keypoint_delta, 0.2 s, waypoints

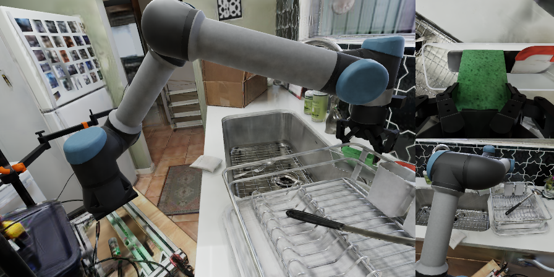R 389 355 504, 0 100 0, 53 0 -85, 65. Camera 435, -6 44 90, 99 14 0

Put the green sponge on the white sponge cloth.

R499499500521500466479501534
